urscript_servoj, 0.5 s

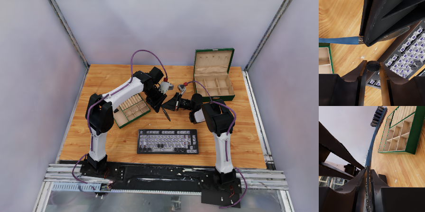R joints 22 131 59 77 -60 75, 362 18 102, 13 99 5, 34 0 -94, 9. L joints -32 116 102 -62 18 8, 326 48 114, 2 -39 -92, -67 -69 27, 19. Camera -146 -47 954, 50 9 -86, 13 -99 -3
servoj([0.3801, 2.2847, 1.0379, 1.3494, -1.0536, 1.3035]) # right
rq_move(230) # right
servoj([-0.5610, 2.0186, 1.7824, -1.0840, 0.3200, 0.1402]) # left
rq_move(199) # left

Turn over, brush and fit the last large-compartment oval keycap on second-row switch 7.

servoj([0.3813, 2.2803, 1.0289, 1.3226, -1.0526, 1.2991]) # right
rq_move(255) # right
servoj([-0.7604, 1.8136, 1.5149, -0.9253, 0.1759, 0.2377]) # left
rq_move(255) # left
